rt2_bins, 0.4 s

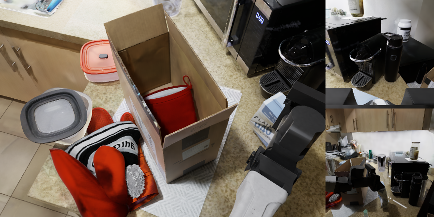R 537 -209 228, 92 -33 -22, -34 -94 0, 21. Camera 120 1 798, 52 14 -84, 27 -96 0

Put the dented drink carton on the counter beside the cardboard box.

0 129 127 119 127 132 127 225
